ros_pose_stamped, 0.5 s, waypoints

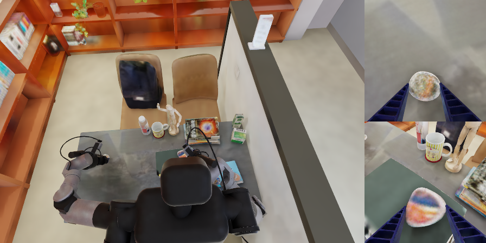R 352 -39 172, 59 53 -61, 67 -74 1, 66. L 428 483 46, 47 -16 -87, -32 -95 0, 53. Camera -90 -12 1336, 50 -3 -86, -8 -100 -2
right_pose: {position: {x: 0.3519, y: -0.0390, z: 0.1717}, orientation: {x: -0.837, y: -0.326, z: -0.411, w: 0.156}}
right_gripper: {position: 0.0657}
left_pose: {position: {x: 0.4280, y: 0.4828, z: 0.0463}, orientation: {x: 0.953, y: -0.158, z: 0.254, w: 0.042}}
left_gripper: {position: 0.0526}

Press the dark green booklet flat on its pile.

right_pose: {position: {x: 0.3735, y: -0.1428, z: 0.1639}, orientation: {x: -0.895, y: -0.069, z: -0.438, w: 0.036}}
right_gripper: {position: 0.0502}
left_pose: {position: {x: 0.4019, y: 0.3221, z: 0.1169}, orientation: {x: 0.946, y: -0.195, z: 0.254, w: 0.055}}
left_gripper: {position: 0.0399}
